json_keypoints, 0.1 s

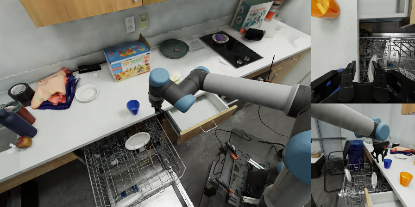R 658 -44 129, 13 -15 -98, -80 57 -19, 32. Camera 438 382 810, 27 -53 -80, -89 -45 0
{"arm": {"points": [641.7, -26.7, 246.3, 678.4, -59.1, 133.8, 637.2, -29.6, 123.7]}}

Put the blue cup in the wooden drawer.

{"arm": {"points": [708.9, -6.8, 256.3, 745.4, -35.0, 142.5, 703.8, -5.3, 133.6]}}
